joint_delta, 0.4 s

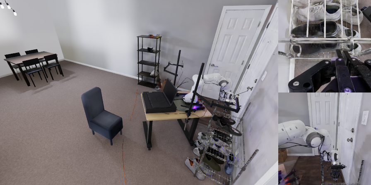R joints -9 75 10 -78 -44 124 -21, 554 -93 -184, -32 -42 -85, -79 61 0, 6. Camera -1028 -1585 1211, 9 85 -52, 99 -11 0

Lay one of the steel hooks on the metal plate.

R502493500494506496497494
